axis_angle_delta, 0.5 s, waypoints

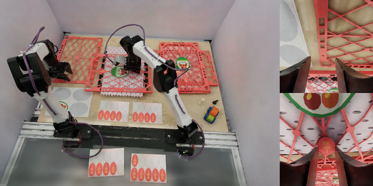R 402 -27 62, 6 4 -100, 100 4 6, 32. L 327 397 64, 0 -1 -100, 100 0 0, 49. Camera -180 -47 867, 46 0 -89, 5 -100 2

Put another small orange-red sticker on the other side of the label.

right position: -0.5 -0.2 -0.6; rotation: -0.65 0.20 -0.73 1.1; gripper: 4.7
left gripper: 4.8
